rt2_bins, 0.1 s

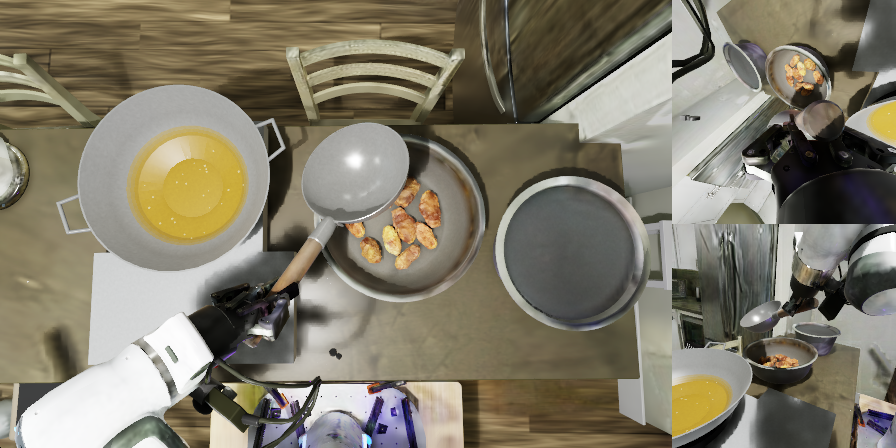R 418 72 384, 42 -63 -65, 25 77 -59, 31. Camera 454 -13 1011, 10 1 -99, -1 -100 -1

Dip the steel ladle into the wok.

0 130 138 129 140 120 129 255
